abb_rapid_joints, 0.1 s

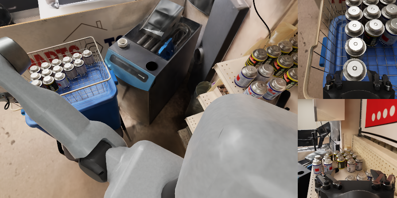R joints 25 -37 -28 83 70 -32 -80, 293 -581 290, 85 45 -27, 48 -88 1, 89. L joints 74 33 51 -79 -149 13 24, 95 829 -160, 20 30 -93, 78 -62 -4, 62. Camera -32 55 714, 42 22 -88, 46 -89 0
T_ROB_R: MoveAbsJ [25.0,-36.9,-28.0,82.5,70.2,-32.3,-80.1], vmax, fine, tool0;
T_ROB_R: g_MoveTo 89.4;
T_ROB_L: MoveAbsJ [73.6,33.3,51.1,-78.6,-148.7,12.8,24.3], vmax, fine, tool0;
T_ROB_L: g_MoveTo 61.7;

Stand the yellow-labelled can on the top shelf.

T_ROB_L: MoveAbsJ [72.0,32.0,51.0,-77.7,-147.8,13.2,23.1], vmax, fine, tool0;
T_ROB_L: g_MoveTo 62.6;
